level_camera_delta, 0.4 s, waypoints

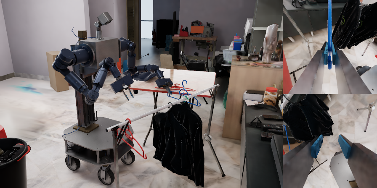R -83 656 1721, 49 86 -14, -81 39 -44, 34. L 266 778 2154, 41 60 -69, -79 -14 -59, 7. Base. Head 17 54. Camera 1073, 0 34 94, 100 0 0

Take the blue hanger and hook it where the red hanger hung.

R500500500500500500499 L579504441516485492493 B500500499
